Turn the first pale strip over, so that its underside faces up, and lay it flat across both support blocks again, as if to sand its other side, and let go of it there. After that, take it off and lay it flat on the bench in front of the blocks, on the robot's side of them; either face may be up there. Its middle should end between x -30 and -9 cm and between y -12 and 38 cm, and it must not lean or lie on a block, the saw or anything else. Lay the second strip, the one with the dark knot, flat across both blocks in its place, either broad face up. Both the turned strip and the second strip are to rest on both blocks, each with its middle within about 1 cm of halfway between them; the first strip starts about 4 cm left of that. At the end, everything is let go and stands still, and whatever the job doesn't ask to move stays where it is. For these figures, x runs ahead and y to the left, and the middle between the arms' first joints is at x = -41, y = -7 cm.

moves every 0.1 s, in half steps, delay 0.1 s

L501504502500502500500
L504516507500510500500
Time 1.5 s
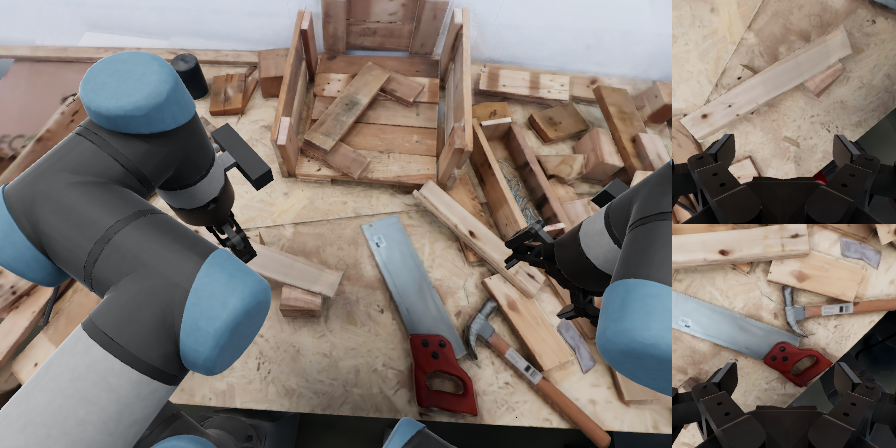C565 R573628286497600499564501423085 L460628306499600499566500425085

L508534516500522500500
L510554522500534500500
L511570526500542500500
L511584526500550500500
L511594526498556501500
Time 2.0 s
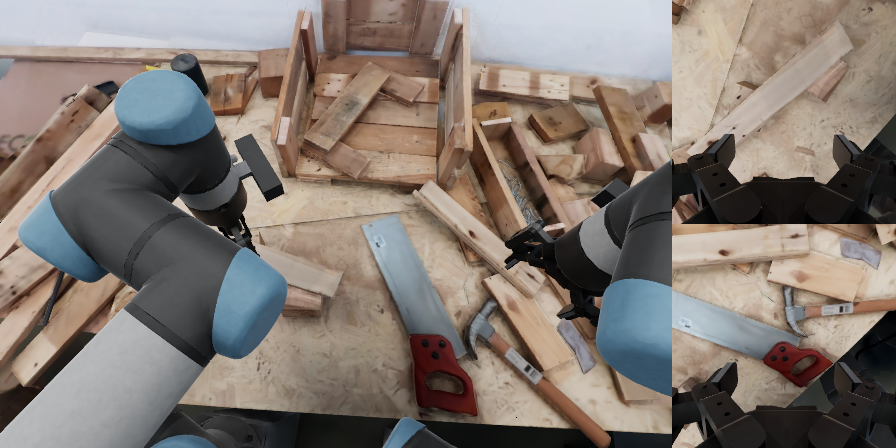C565 R573628286497600499564501423085 L462638310500600500547500412085

L508600523498560501500
L505602520498560501500
L500600513500560500500
L498596507500558500500
L496588501500554500500
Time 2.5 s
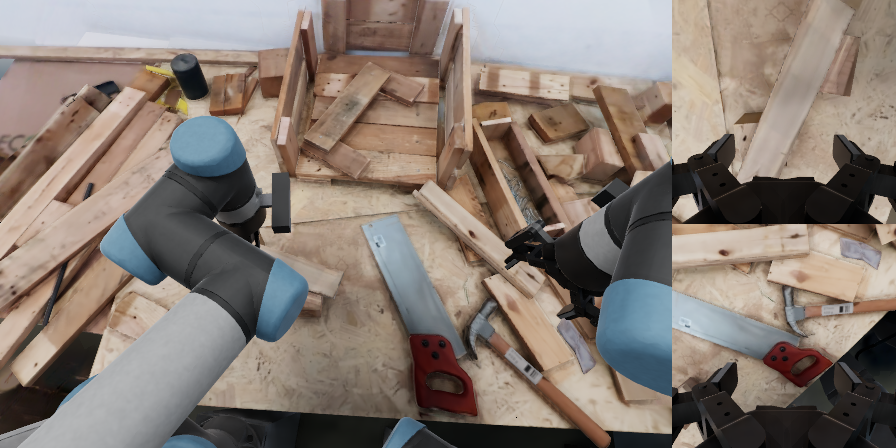C565 R573628286497600499564501423085 L464659316500600501502501400085

L493578498498548501500
L492566496498540501500
L494552494498530501500
L496534493498518501500
L496518493498508501500
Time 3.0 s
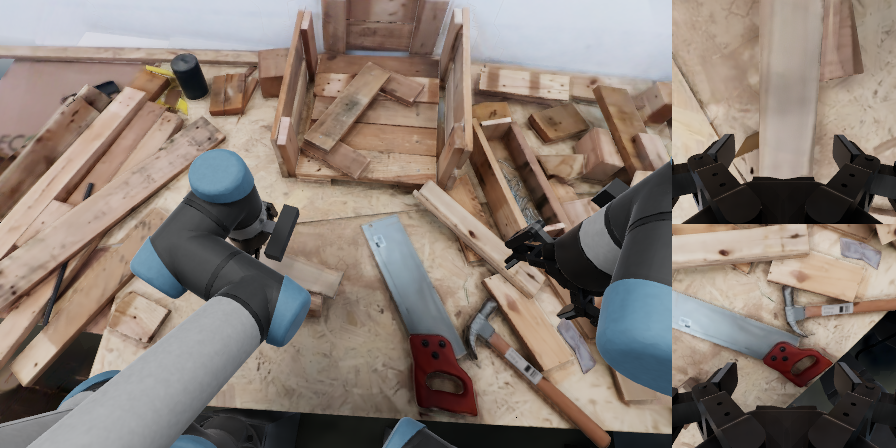C565 R573628286497600499564501423085 L464673316500600501469501405085

L496508495
L496506495
L497504497
L497504497
L497504497
hold
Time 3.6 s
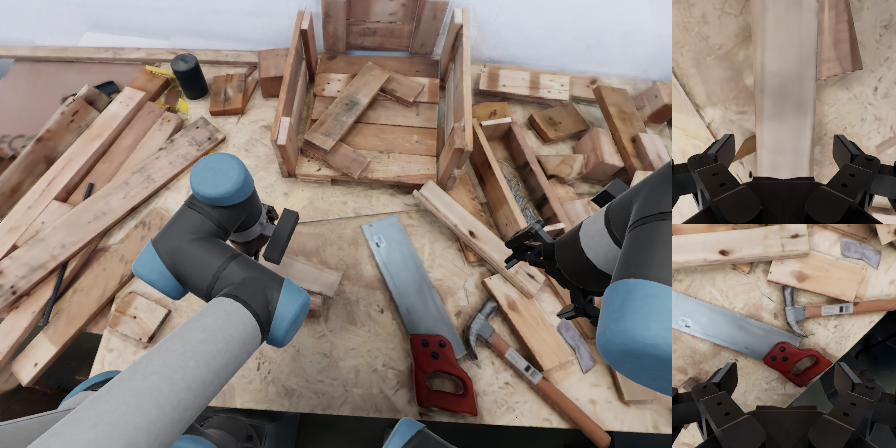C565 R573628286497600499564501423085 L463675316500600500467500405085

hold
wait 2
L500508500
L501516502
L501524502
L501524502
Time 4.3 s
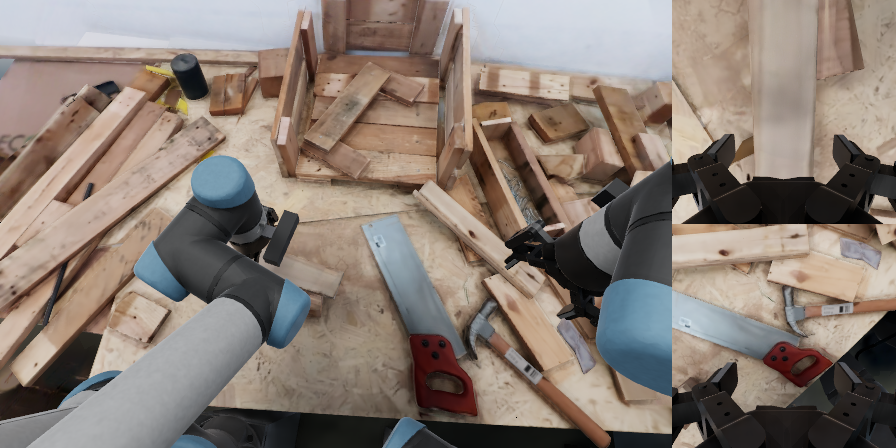C565 R573628286497600499564501423085 L463677315500600500467500405085

L500524500
L500524500
L498524501
L498524501
L500520500500500500483
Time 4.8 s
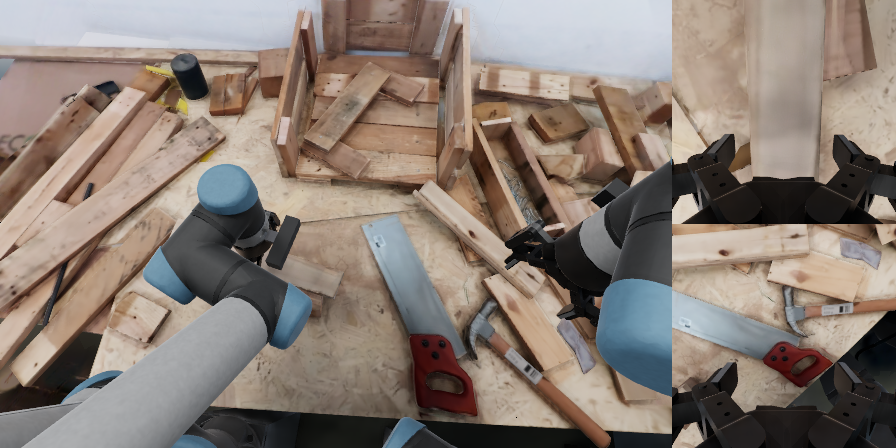C565 R573628286497600499564501423085 L463682316500600500467500405085

L499518498500500500483
L499512498500500500483
L500508500
L502504499500500500493
L502502499500500500494
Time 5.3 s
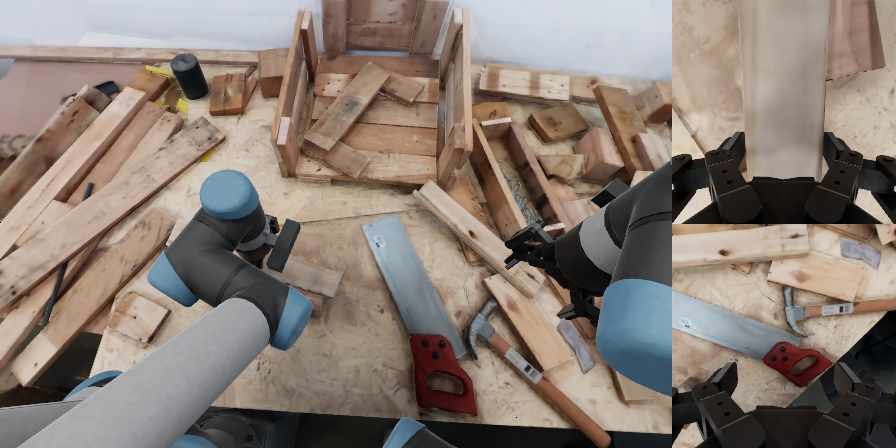C565 R573628286497600499564501423085 L463685316500600500467500405068

L502500499500500500460
L503498501500500500460
L503498501500500500460
L502498499500500500460
L504468501502502499460
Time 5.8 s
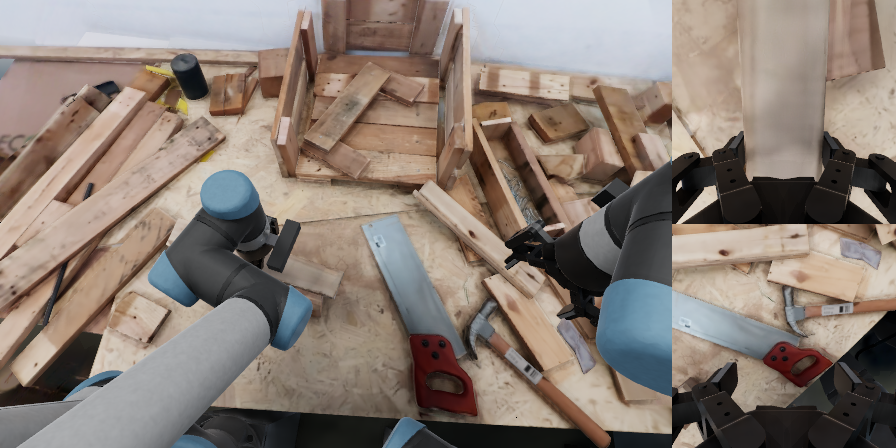C565 R573628286497600499564501423085 L463685316500600500468500405060

L506438500504502499460
L522418501516510490490
L536420500526514485490
L549434500533520480490
L548448498533520480490
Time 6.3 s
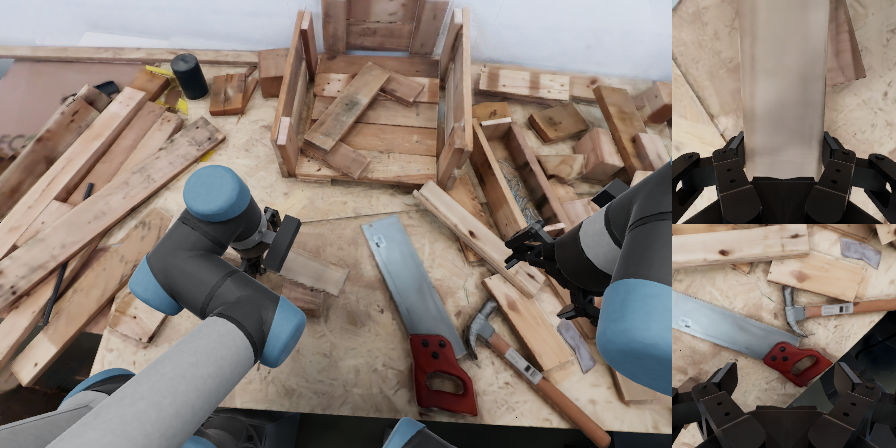C565 R573628286497600499564501423085 L467672315507599510462512408060

L546462499533520480490
L546462499533520480490
L548462498533518480490
L547462497533520480490
L547462497533518478490
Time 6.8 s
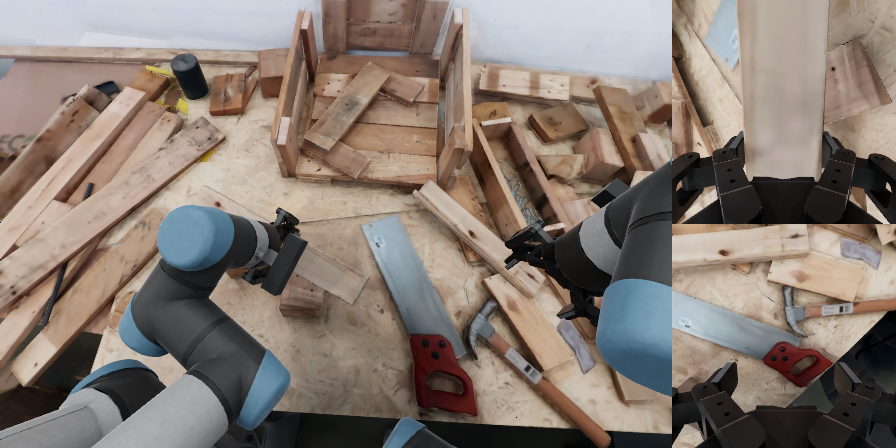C565 R573628286497600499564501423085 L478662315525591533453542422060

L546462497531520479490
L548462498530518477490
L547462497530520477490
L547462497530520475490
L547462495529520473490
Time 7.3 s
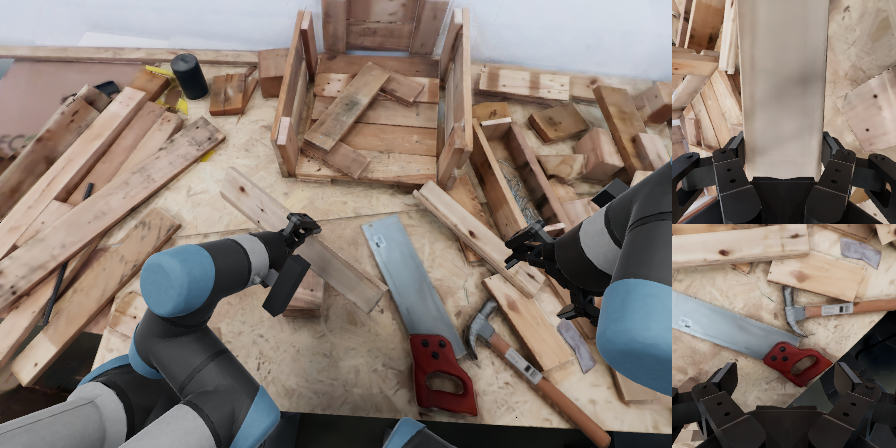C565 R573628286497600499564501423085 L489653315547574548453567443060

L547464497526518472490
L549464494526518472490
L549464496524520473490
L549464494524520473490
L547464495524520471490
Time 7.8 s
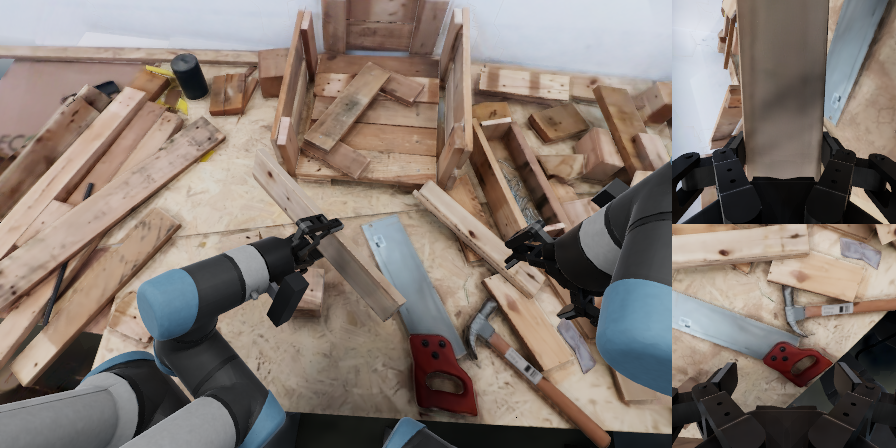C565 R573628286497600499564501423085 L500645314569550553464586466060

L544464493523518469490
L545464495521518470490
L546462497521518470490
L546460497521518470490
L544462498523520469490
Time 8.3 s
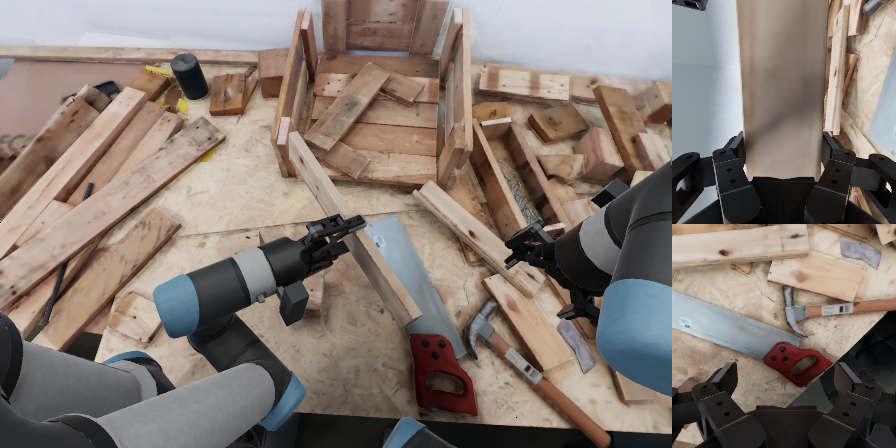C565 R573628286497600499564501423085 L511636312585522548482597486060

L539466497520516472490
L534470499517514475490
L519482500508508487490
L509492501504504494490
hold
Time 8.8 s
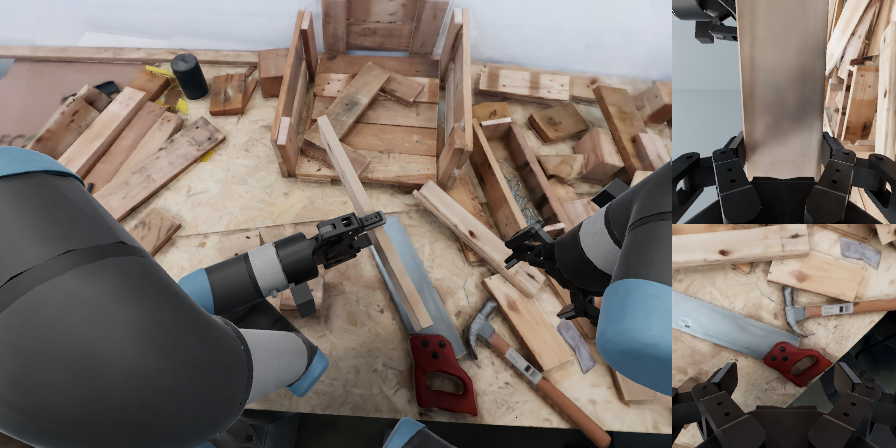C565 R573628286497600499564501423085 L519630312592501539499600500060

hold
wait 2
R496502501499502503500
R483506506493508511500
R464514512486516522500
R445516519477526533500
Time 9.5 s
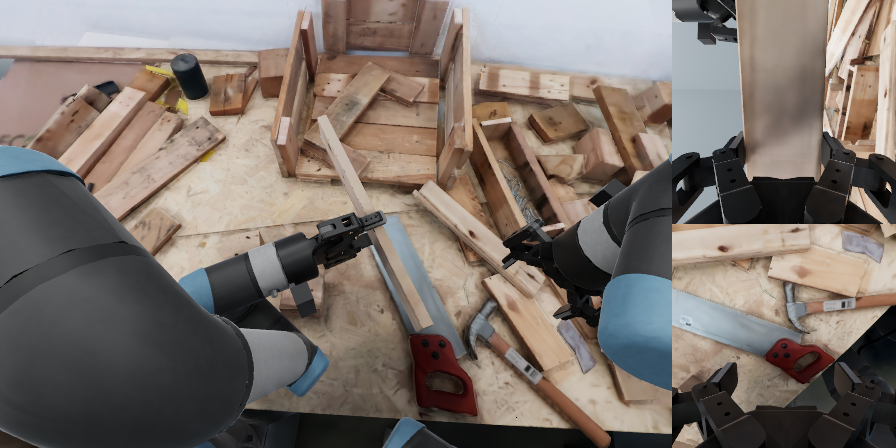C565 R571629286493600496561501421085 L519630312592500539500600500060

R430518524467534541500
R417512528456544545500
R405508532444550547500
R400500536433554546500
R399492545422556544500
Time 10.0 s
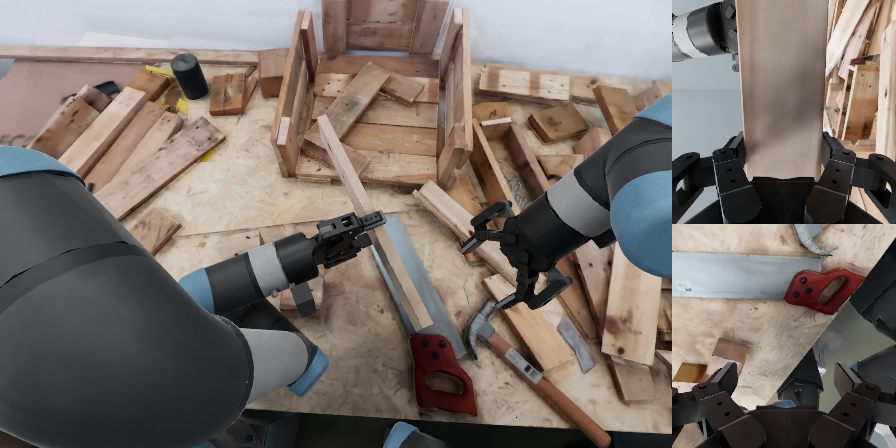C565 R553633291456586473535489407085 L519630312592500539500600500060

R402484552411558537500
R406480564403556531500
R414480571398552524500
R423484579398546518500
R433490582399540513500
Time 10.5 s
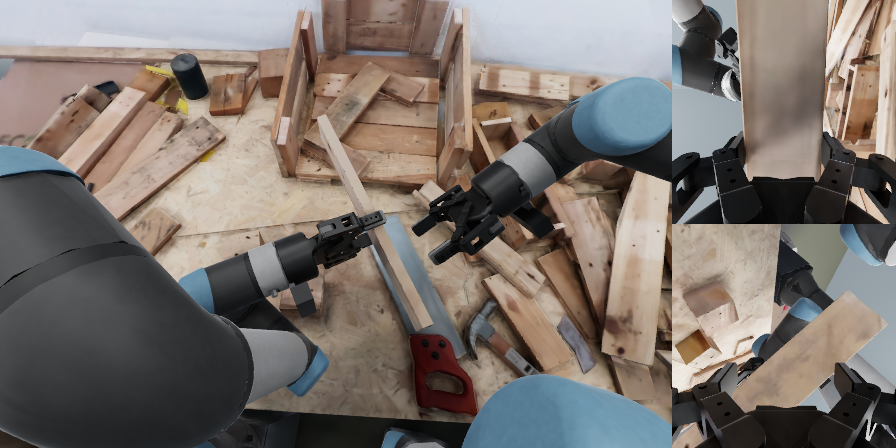C565 R532629304421540454506430429085 L519630312592500539500600500060

R441498581406534509500
R451504578413528506500
R462508568429520503500
R472510554446512502500
R482508534466506501500
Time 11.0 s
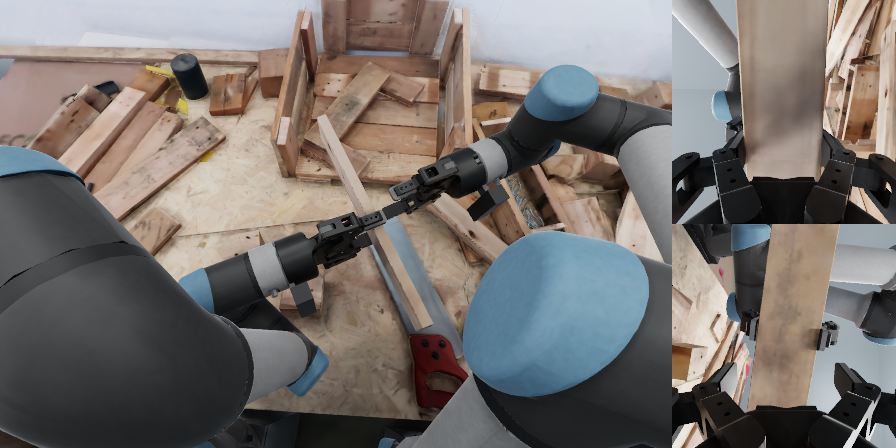C565 R520629321409504459501401490085 L519630312592500539500600500060

R491504516485502499500
R498502505
hold
hold
hold
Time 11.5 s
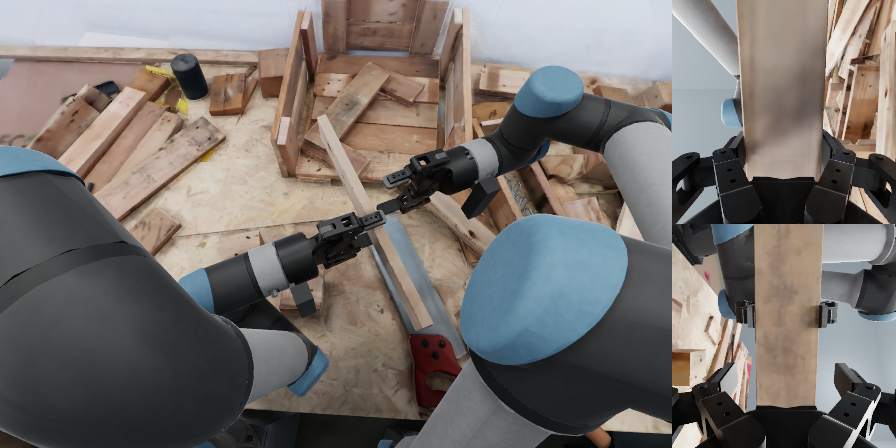C565 R519630324408500461500400500085 L519630312592500539500600500060

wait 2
R480500492
R445498476
R431496471
R455496479
R485498493
hold
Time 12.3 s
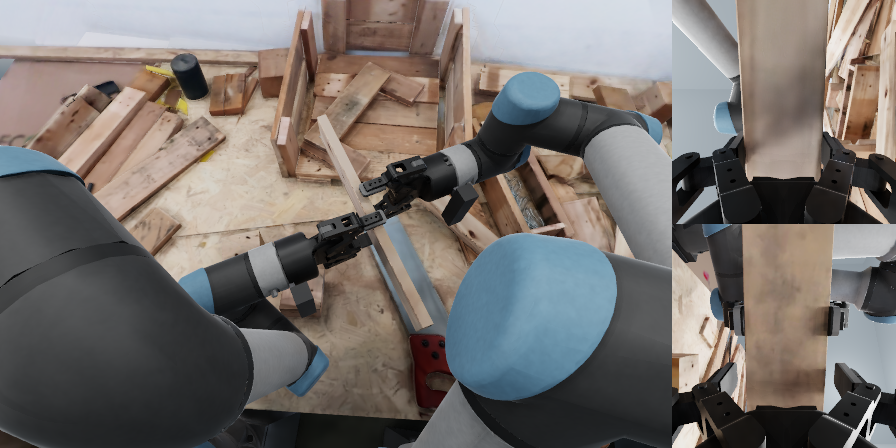C565 R510630320408500461500400500085 L519630312592500539500600500060

hold
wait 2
R500498500500502500483
R500498500500502500483
R502500499500500500483
hold
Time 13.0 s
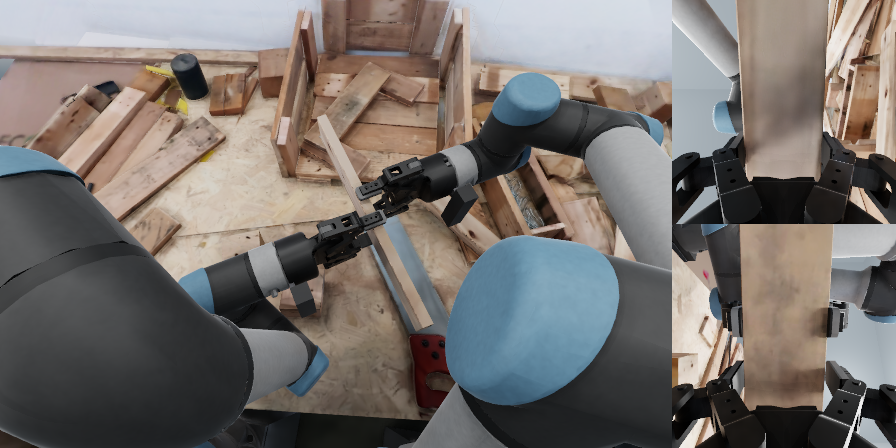C565 R509629320408500461500400500069 L519630312592500539500600500060

R503500501500500500493
R501500502498502501494
R501500502498500501460
R503500501500500500460
R503500501500500500460
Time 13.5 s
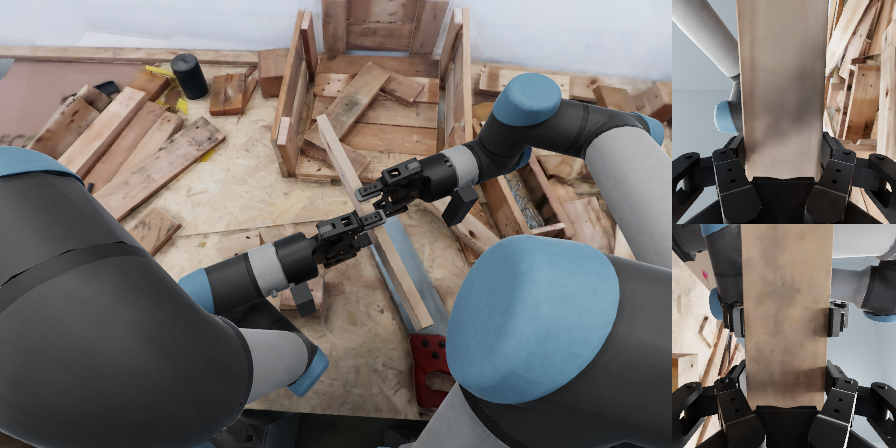C565 R510629320408500461500400501061 L519629312592500539500600500060

R500500500500500500460
R500500500500500500460
R500500500500500500460
hold
hold
L500502500500500500525
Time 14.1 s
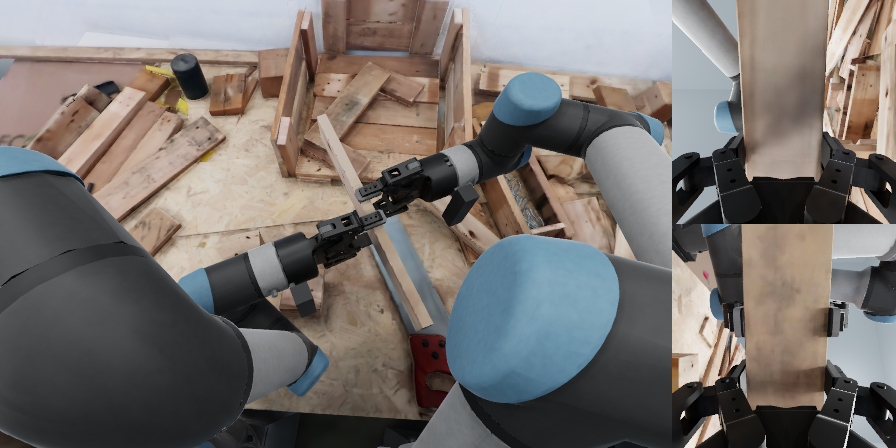C565 R510629320408500461500400500061 L519629312592500539500600500060

L499502498500500500525
L499502498500500500525
L497500499498500501521
L490500495498500501507
L480500492
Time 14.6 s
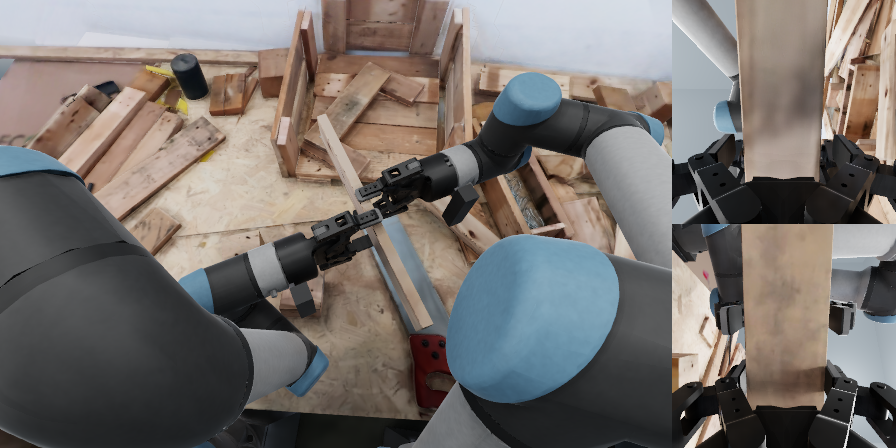C565 R510629320408500461500400500061 L518630312592500539500600500085

L475500488
L475500488
L458482493496496506500
L441468499489494512500
L415446504481488519500
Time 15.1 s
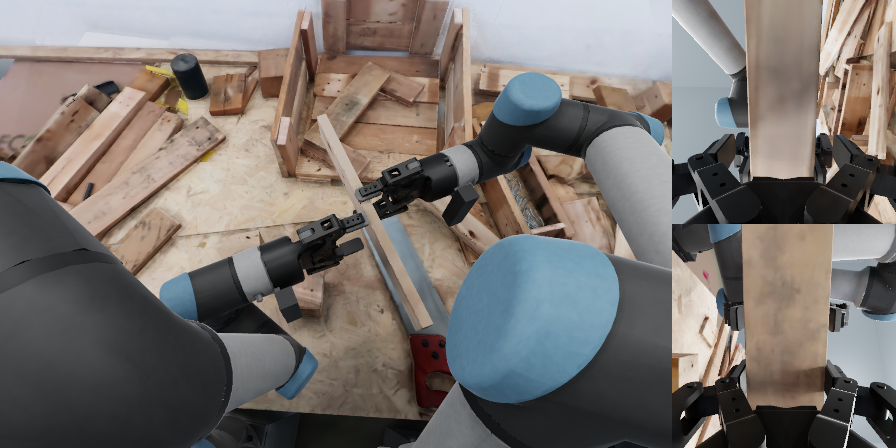C565 R510629320408500461500400500061 L512628310591504540497600497085

L405440505477486525500
L394432504476484527500
L394432504477486527500
L392432505477484525500
L394432506477484525500
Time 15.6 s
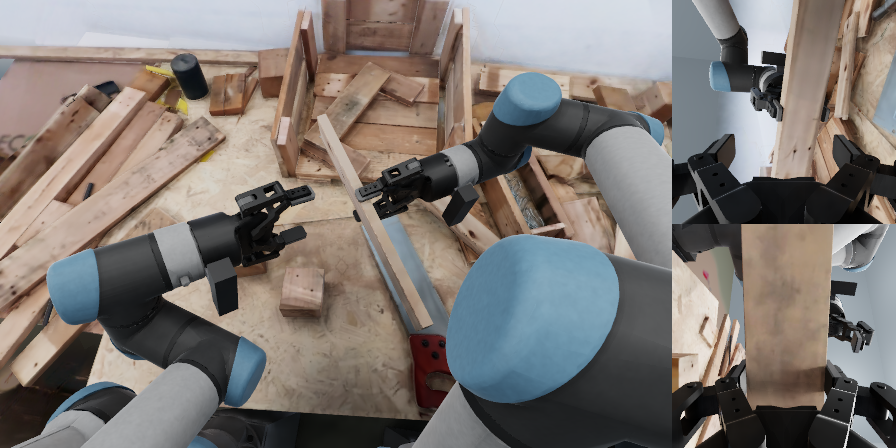C565 R510629320408500461500400500061 L490615312583529547479595477085

L394432506476484527500
L394430506477486527500
L394430506477486527500
L394432506477484525500
L396432506476484527500
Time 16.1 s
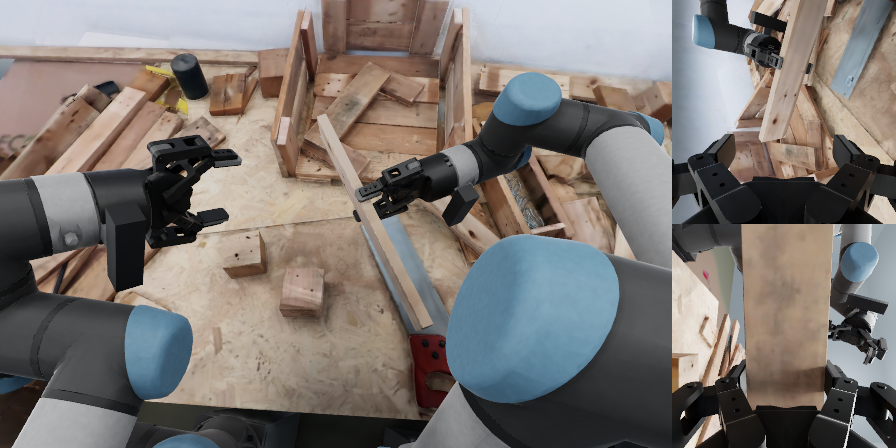C565 R510629320408500461500400500061 L465601314568555548464582456085

L394432506476484527500
L394432506476486527500
L393434507477486527500
L394436506476486527500
L395436508476484527500
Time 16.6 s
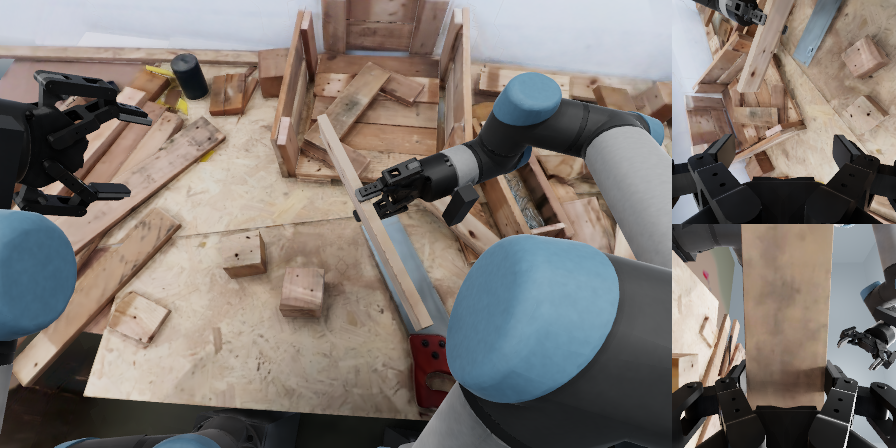C565 R510629320408500461500400500061 L441586315548577542455563436085

L405442507479486524500
L416448507482488521500
L453470503489494512500
L480488503495496504500
hold
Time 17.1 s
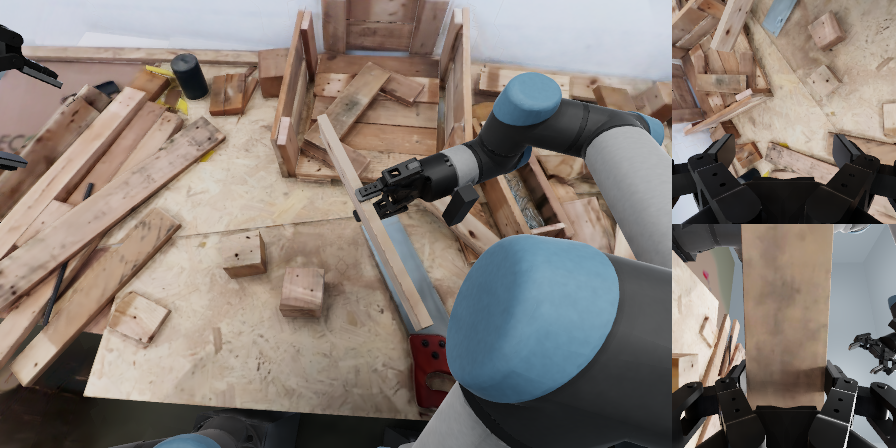C565 R510629320408500461500400500061 L423575316532589533453545424085

hold
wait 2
R499502498500498500490
R490510491503492497490
R480522477506484492490
R469534466508476487490
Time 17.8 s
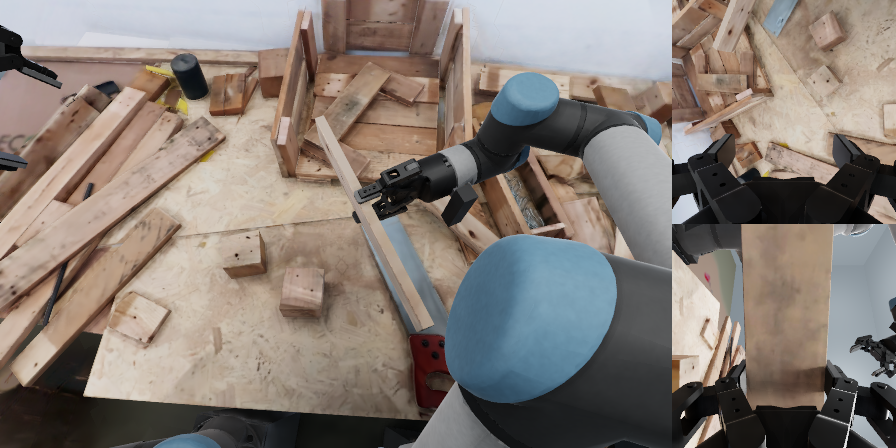C565 R509630319409501459499400499061 L423575316532589533454545424085

R462546456511470482490
R457556449515464476490
R454566446518458471490
R455572448522456465490
R454580452525456462490
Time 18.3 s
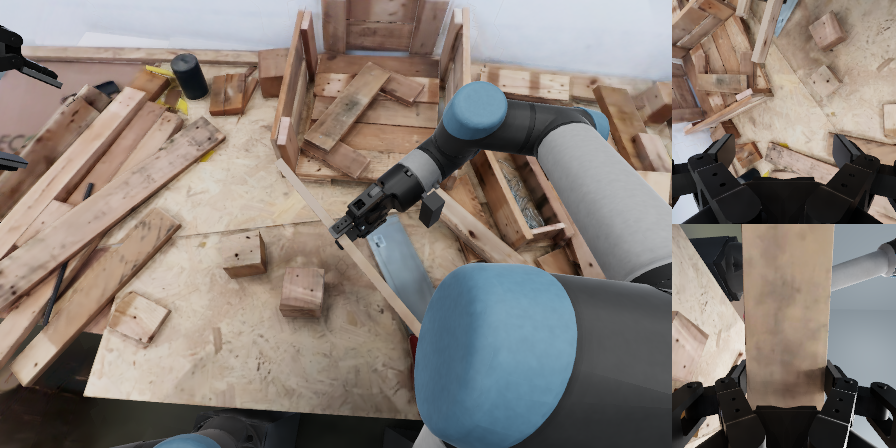C565 R500643309425522437483402486061 L423575316532589533454545424085

R457584460531458460490
R456584471536460456490
R457580485540462455490
R454574496544468455490
R450564509549472458490
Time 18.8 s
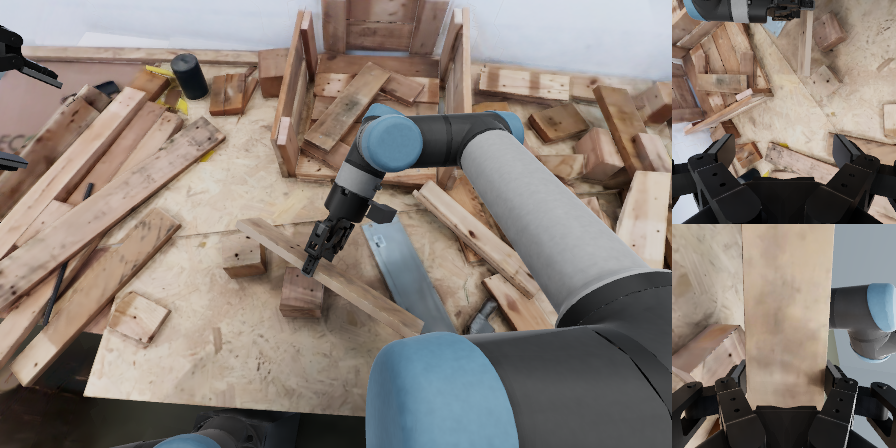C565 R490662303461560430462420454061 L423575316532589533454545424085

R445554519552478461490
R439540527554482465490
R436528530554488471490
R434514529554492478490
R436502528549496483490
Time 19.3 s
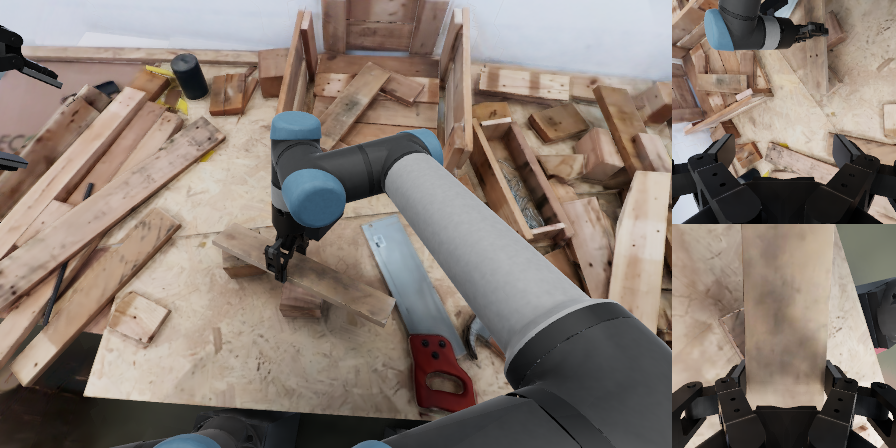C565 R477673308492590458453459422061 L423575316532589533454545424085

R439494525544498487490
R443488519539500491490
R450486515534502495490
R463486508525502498490
R477490506515500499490
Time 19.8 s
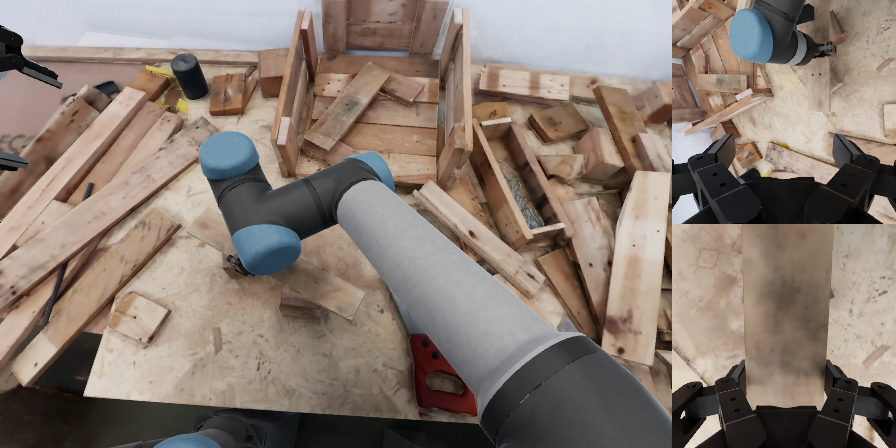C565 R464672314500599488451490413061 L423575316532589533454545424085

R490494501506500500490
R496496499
hold
hold
hold
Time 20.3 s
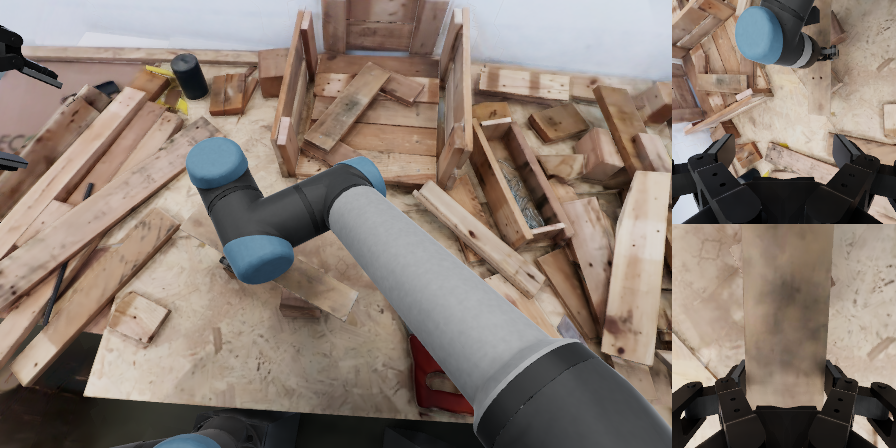C565 R462671314500600493451494413061 L423575316532589533454545424085

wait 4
R500510500
R500520500498500501490
R500530500
R500532500497500503490
R501534502
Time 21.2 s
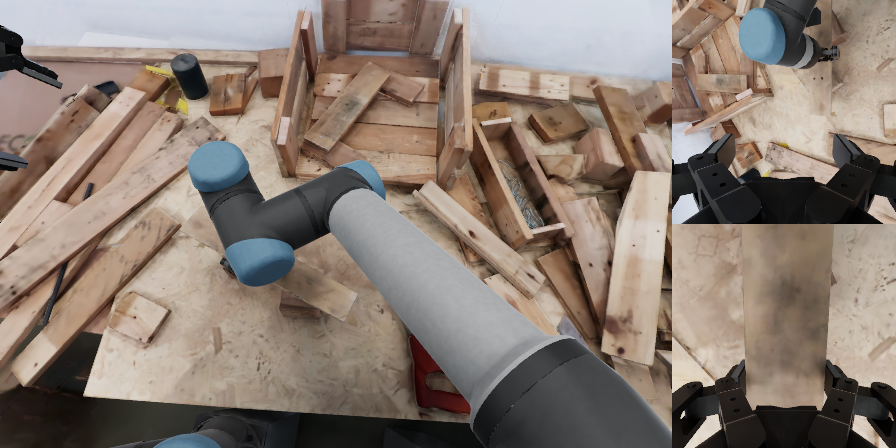C565 R462674314499600493451493413061 L423575316532589533454545424085

R501534502495500504490
R501536502
R501536502
R501536502496500501490
R501536502
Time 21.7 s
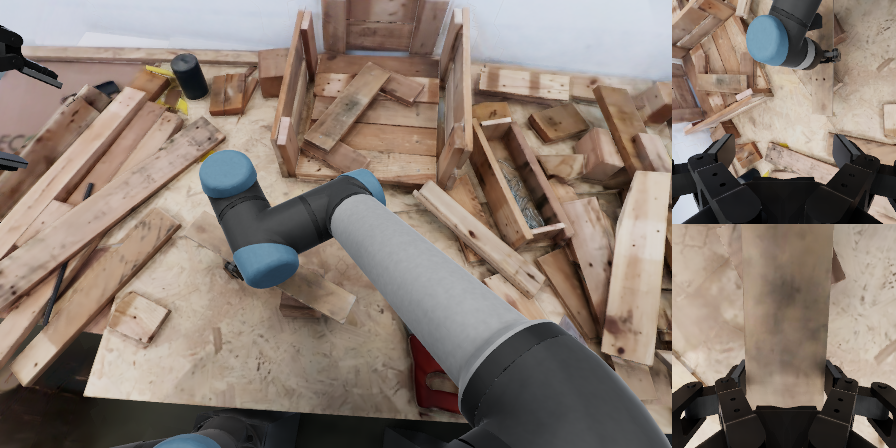C565 R462680314497600491451491413061 L423575316532589533454545424085

R503530501
R503522501
R503516501
R503514501
R503512501
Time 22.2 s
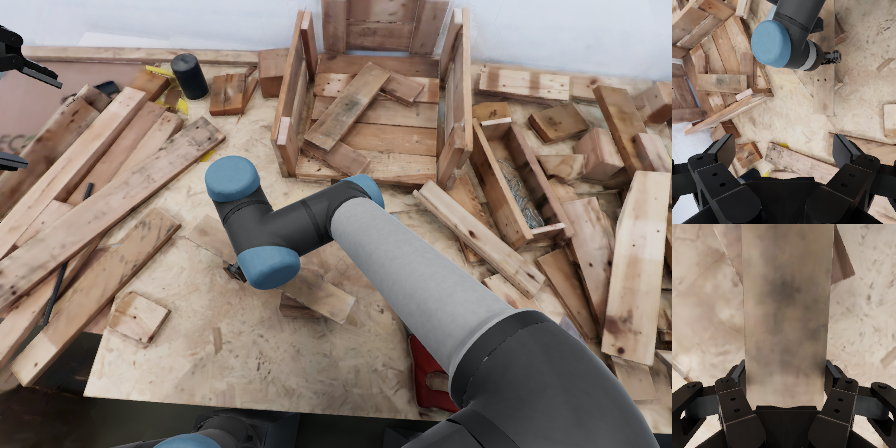C565 R461684314497599490452490413061 L423575316532589533454545424085

R503510501
R503510501498500501524
R503508501498500501524
R503504501498500501524
R502500499500502500519
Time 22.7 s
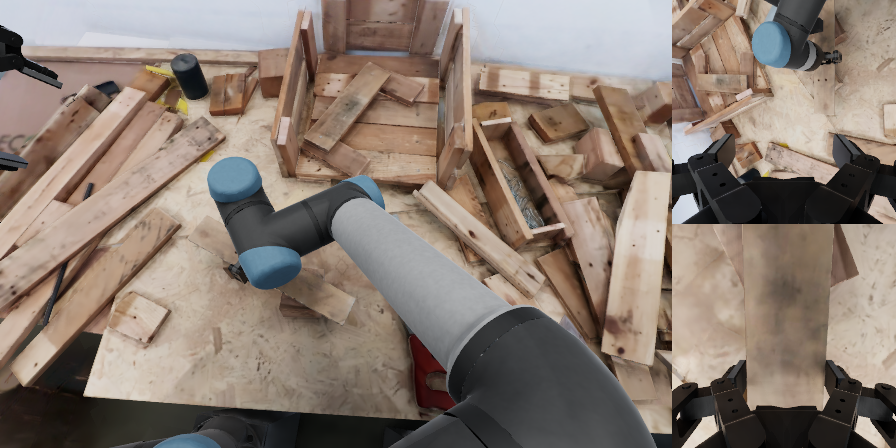C565 R462685314496599489452489413072 L423575316532589533454545424085

R509478495500500500507
R514456491
R520438489
R521434488
R515454493
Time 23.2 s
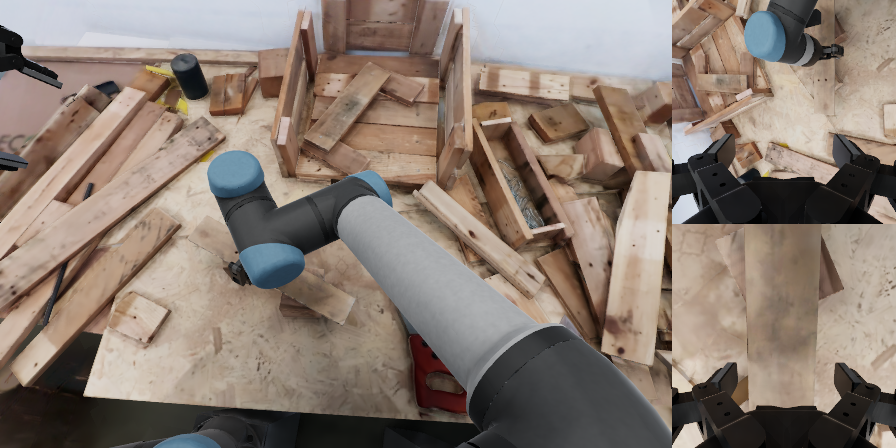C565 R464678312497599489452489413085 L423575316532589533454545424085

R508476497
R501496502
R501496502
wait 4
R501508502506500498500
R501516502511500494500
R500522500514500491500
